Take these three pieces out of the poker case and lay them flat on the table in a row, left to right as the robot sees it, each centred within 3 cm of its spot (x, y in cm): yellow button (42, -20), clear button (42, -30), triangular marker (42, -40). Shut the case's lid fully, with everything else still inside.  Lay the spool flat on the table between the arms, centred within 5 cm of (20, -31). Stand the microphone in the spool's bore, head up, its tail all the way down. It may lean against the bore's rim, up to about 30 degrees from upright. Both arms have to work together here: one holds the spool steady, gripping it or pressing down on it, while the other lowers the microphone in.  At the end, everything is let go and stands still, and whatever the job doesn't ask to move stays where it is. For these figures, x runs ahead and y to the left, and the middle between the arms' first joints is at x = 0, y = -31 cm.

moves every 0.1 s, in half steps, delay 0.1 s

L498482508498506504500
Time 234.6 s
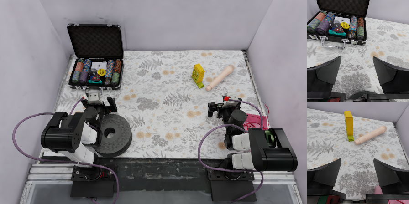C560 R576708373491512599599493510091 L432711380505512599599484497092

L496464516496512507500
L495448536495524513489
L495436556495534518489
L501468564485546524472
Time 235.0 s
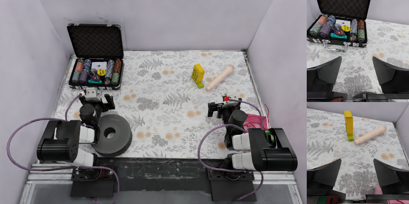C560 R576708373491512599599493510091 L430708382506513599599486496089

L507502560477554526479
L511520556476558528485
L511528556476560528500
L512522554481562528500
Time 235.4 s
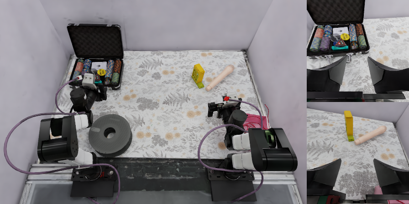C560 R576708373491512599599493510091 L426703394522521595597496478061

L511512556483562527500
L510508555485562528500
L509510552483562527500
L506512548484560526500
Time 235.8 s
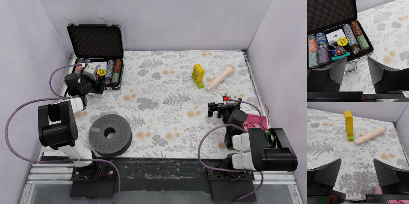C560 R576708373491512599599493510091 L424704406540533585589506455061

L505514543483558525500
L504516536482556522500
L507516531481554519500
L505516525482552518500
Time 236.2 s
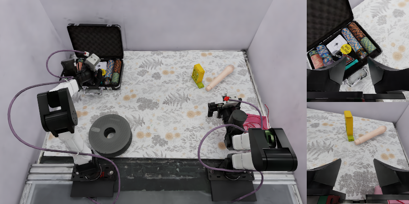C560 R576708373491512599599493510091 L422705417553545572575514436061

L505516521481550515500
L505514516481548515500
L506512514482546513500
L507514513484542510500
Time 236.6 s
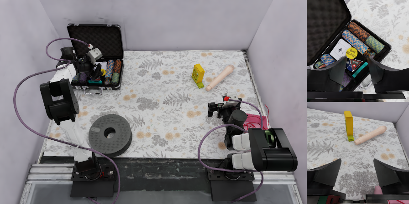C560 R576708373491512599599493510091 L420706425559555560562517423061

L507516513485538508500
L509528518487532502500
L508536524491526500500
L509542518493518496500
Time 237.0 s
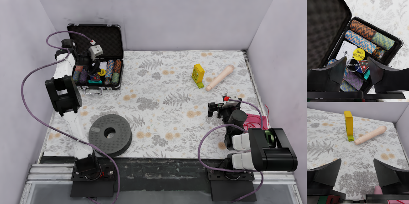C560 R576708373491512599599493510091 L416709434562563548547519414061

L510544512492512494500
L512524499495510493500
L513502498497508492500
L513488493499506493500
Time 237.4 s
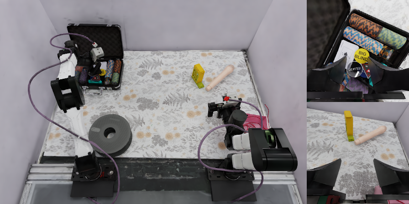C560 R576708373491512599599493510091 L416717437563565543543516411061

L514480496502506492500
L514484494502506492500
L513484493502506492500
L514484496502506492500
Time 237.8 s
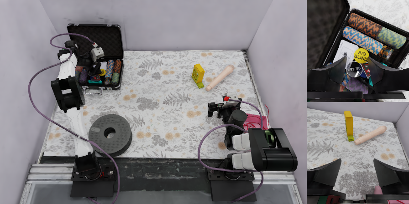C560 R576708373491512599599493510091 L416717437563565542543516411061

L511486497501504494500
L509486500
L504494500
hold
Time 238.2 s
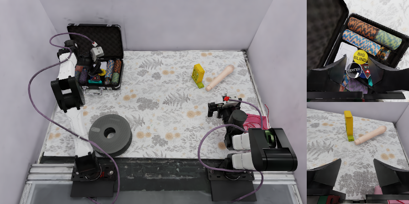C560 R576708373491512599599493510091 L417715437566563541541516410061

hold
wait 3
L500516500497500501500
L502530501496500500500
L500540500494500499500
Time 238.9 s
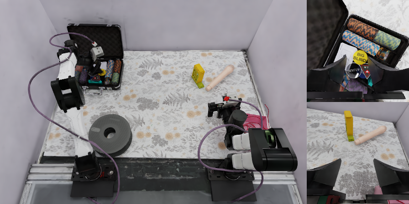C560 R576708373491512599599493510091 L417715437566563541541515410061

L500546500492500498500
L499544502494500499500
L499538502
L500524500
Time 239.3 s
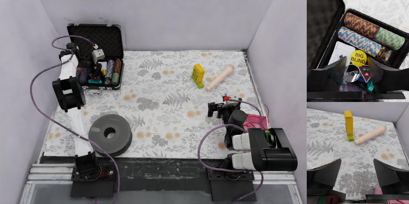C560 R576708373491512599599493510091 L417721436567564539541511410061

L499514502
L499512502
L500514500
L500514500
L500514500
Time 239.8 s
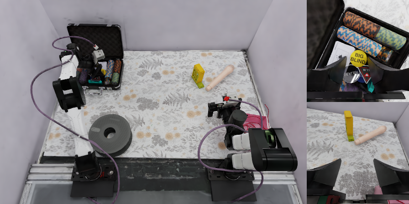C560 R576708373491512599599493510091 L417722436567564539541511410061

L500512500
L499508502
L499504502
hold
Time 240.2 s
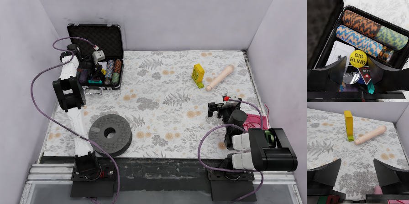C560 R576708373491512599599493510091 L417723436567564539541511410061

L498502499497500501476
L498502499497500501476
L498502499497500501482
L499502497497500501489
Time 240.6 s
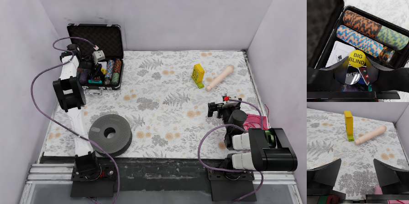C560 R576708373491512599599493510091 L417723437567564539541512410048

L499502497497500501489
L499502497497500501489
hold
hold
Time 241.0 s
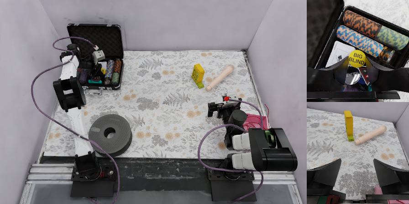C560 R576708373491512599599493510091 L417723437567564538541511410048

hold
hold
hold
hold
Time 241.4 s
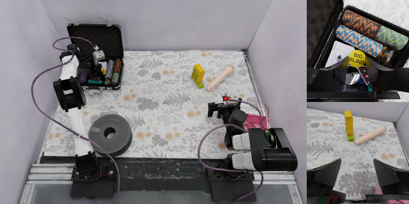C560 R576708373491512599599493510091 L417723437567564538541511409048

L500476500504498502490
L501454498508498502490
L518430487510496498490
L535406476513496498490
L559400465514492494490
L578398467518492491490
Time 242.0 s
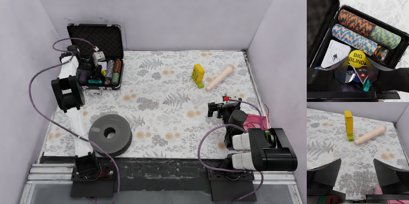C560 R576708373491512599599493510091 L418721432567564538542509410048

L603416464520492488490
L621436464520492483490
L624456461519490481490
L614460463522486480490
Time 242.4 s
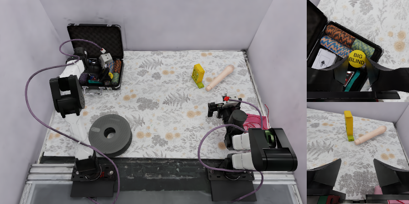C560 R576708373491512599599493510091 L433717422568562539545507411048

L614458460525482479490
L619456459526480480490
L624458457525478479490
L623454463526476480490
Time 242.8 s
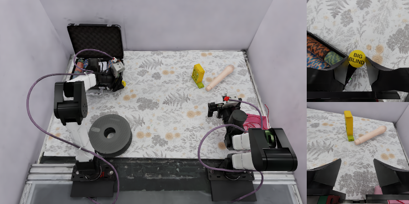C560 R576708373491512599599493510091 L450719410571557542549504413048

L611456474526476480490
L599458480524476481490
L573474495519480485490
L553492503513484489490
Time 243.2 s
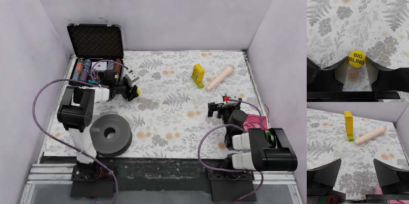C560 R576708373491512599599493510091 L471724397572552545553500415048

L531498514511488492490
L517514516507490495490
L507526513501492498490
L504526509501494498490
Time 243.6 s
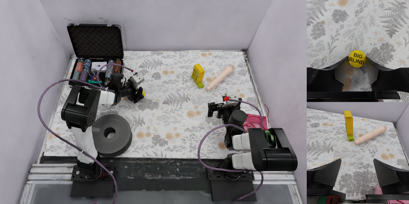C560 R576708373491512599599493510091 L476725397572550548556500417048

L503506511504494497490
L503496511506494497490
L503496508505494498490
L503496508505496498490
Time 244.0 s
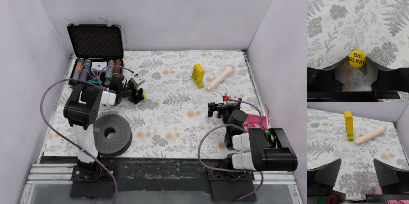C560 R576708373491512599599493510091 L477729397572551548556498417048

L501496507504496500490
L501496507504496500490
L502496505504496500490
L500496504
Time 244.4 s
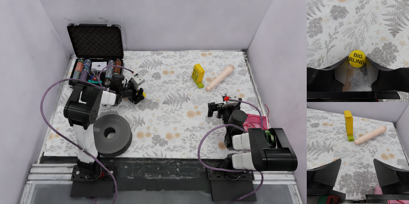C560 R576708373491512599599493510091 L477729398571551548557498418048

L500496504
hold
hold
hold
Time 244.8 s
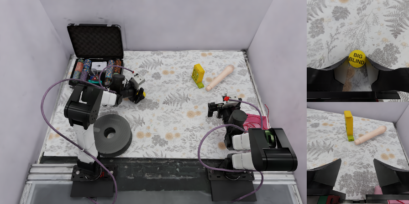C560 R576708373491512599599493510091 L477729398570550550558500419048

hold
L501498498501500498514
L501498498501500498514
L501498498500500500512
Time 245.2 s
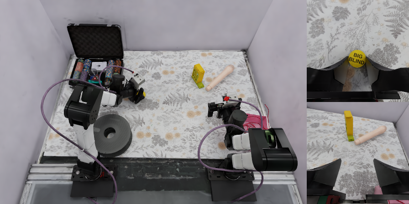C560 R576708373491512599599493510091 L477729398570550550558500419054

hold
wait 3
L493468501500496500500
L486436504502492501500
L472404510495482506506
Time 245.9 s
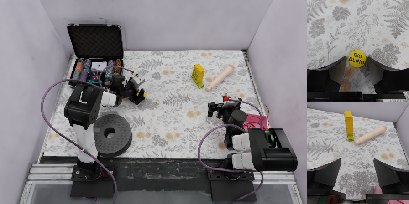C560 R576708373491512599599493510091 L477729398570550551558500419061

L458376521493474510506
L434378535485464512508
L416398539478460516500
L388446536467454519500
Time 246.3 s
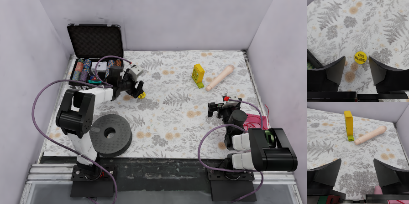C560 R576708373491512599599493510091 L473712401564553556566500425069

L368482532461452522500
L360500530459452522500
L358512534459454522500
L358522534459454522500
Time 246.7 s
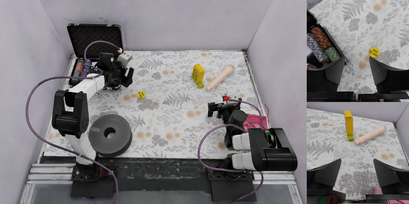C560 R576708373491512599599493510091 L459704408548563561579499439070

L360526530459456522500
L361520529459456522500
L361512529462456521500
L364516526463458519500
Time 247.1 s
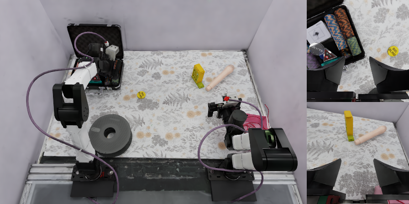C560 R576708373491512599599493510091 L437706417526578557592498460070

L370522520464460517500
L385540512468466513500
L400552506473470508500
L425558497478478504500
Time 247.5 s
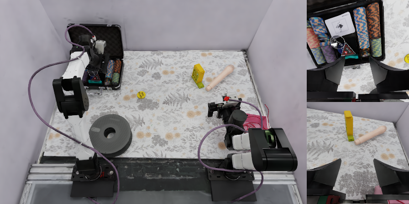C560 R576708373491512599599493510091 L420708425511585551597501477070

L443554497481484501500
L464532499488490501500
L478512500495494502500
L485498499
